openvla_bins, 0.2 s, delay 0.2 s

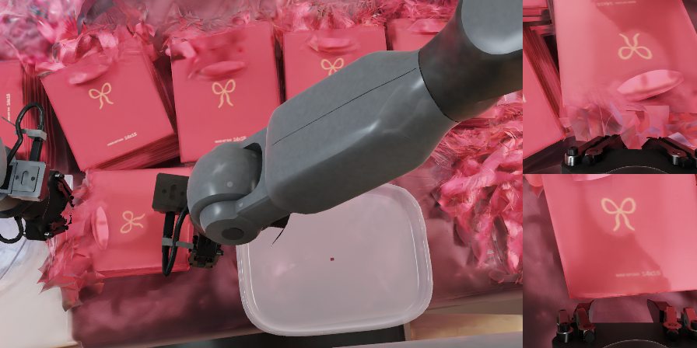R -86 83 1060, -19 23 95, 9 -96 25, 63. L -252 67 1067, 28 27 92, -10 96 -25, 4. Camera 1066, 0 -26 -97

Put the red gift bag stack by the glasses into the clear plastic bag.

128 128 130 128 128 128 178 128 128 130 128 128 128 10
